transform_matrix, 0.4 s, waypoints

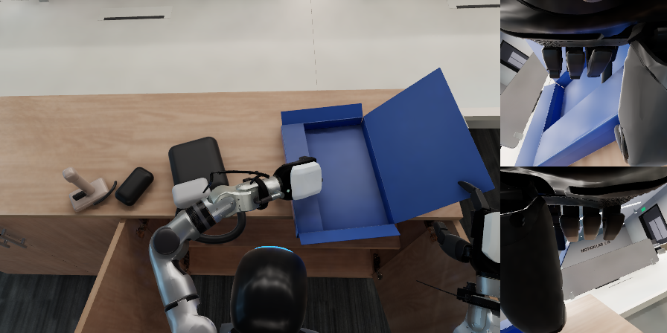R 326 -346 1030, 77 29 -58, -64 25 -73, 91, tips 0 -75 196, 1 -179 207, 12 -114 113, 30 -118 109, 54 -128 112. L 420 -29 914, 59 -1 -80, 17 -98 13, 60, tips -12 82 196, -13 146 202, -9 106 114, 9 110 112, 30 124 107. Camera 3 -3 1751, 46 11 -88, 13 -99 -6
right matrix: 0.063 -0.640 0.765 0.326 -0.925 0.251 0.287 -0.346 -0.376 -0.726 -0.576 1.030; gripper: 0.091; thumb: 0.000 -0.075 0.196; index: 0.001 -0.179 0.207; middle: 0.012 -0.114 0.113; ring: 0.030 -0.118 0.109; little: 0.054 -0.128 0.112
left matrix: 0.787 0.168 0.594 0.420 0.215 -0.977 -0.008 -0.029 0.579 0.134 -0.804 0.914; gripper: 0.060; thumb: -0.012 0.082 0.196; index: -0.013 0.146 0.202; middle: -0.009 0.106 0.114; ring: 0.009 0.110 0.112; little: 0.030 0.124 0.107

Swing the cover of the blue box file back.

right matrix: 0.077 -0.623 0.778 0.299 -0.898 0.295 0.325 -0.347 -0.432 -0.724 -0.537 0.996; gripper: 0.090
left matrix: 0.814 0.045 0.579 0.435 0.116 -0.989 -0.087 -0.004 0.569 0.137 -0.811 0.915; gripper: 0.044; thumb: -0.012 0.081 0.196
